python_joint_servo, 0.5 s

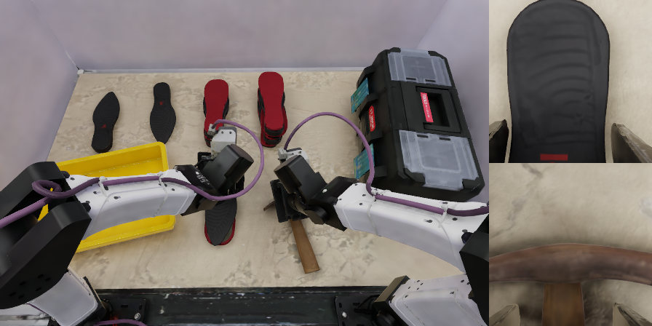R joints 40 88 40 -17 13 23, 242 -134 19, 45 9 -89, 23 -97 1, 55. L joints -49 104 57 -8 -31 -36, 319 45 38, 70 -3 -72, -5 -100 0, 57. Camera 0 -7 694, 49 -1 -87, -1 -100 0
right.servo_j([0.697, 1.538, 0.701, -0.290, 0.222, 0.408])
right.gripper.move(0.055)
left.servo_j([-0.851, 1.822, 0.999, -0.143, -0.539, -0.633])
left.gripper.move(0.057)

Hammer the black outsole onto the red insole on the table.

right.servo_j([0.697, 1.538, 0.701, -0.288, 0.219, 0.409])
right.gripper.move(0.000)
left.servo_j([-0.851, 1.800, 1.019, -0.182, -0.539, -0.633])
left.gripper.move(0.090)
